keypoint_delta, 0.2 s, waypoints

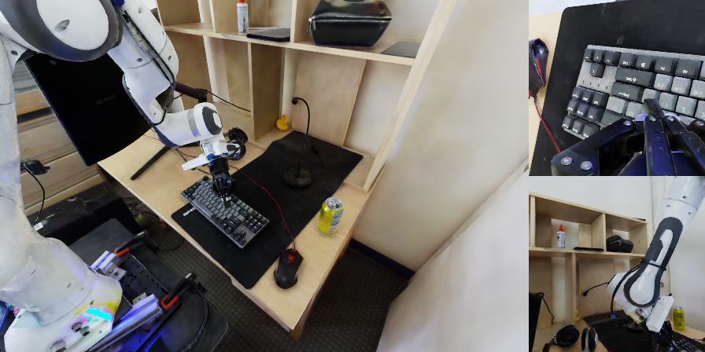R -131 564 503, 22 75 -62, -74 54 40, 0. Camera 628, 0 65 76, 100 1 0

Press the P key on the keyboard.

R504506507499502500492506505
